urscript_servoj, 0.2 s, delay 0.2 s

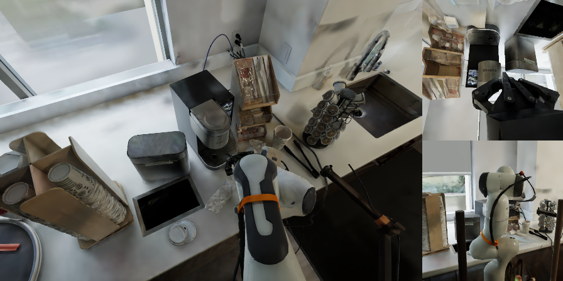R joints -17 -15 -21 -134 68 145 -98, 517 -304 285, 83 11 -54, -13 99 0, 0. Camera 197 -61 958, 51 -27 -82, -47 -89 0
servoj([-0.2957, -0.2674, -0.3698, -2.3412, 1.1816, 2.5258, -1.7072])
rq_move(255)

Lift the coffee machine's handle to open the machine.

servoj([-0.2529, -0.1320, -0.3515, -2.1943, 1.3297, 2.6464, -1.6849])
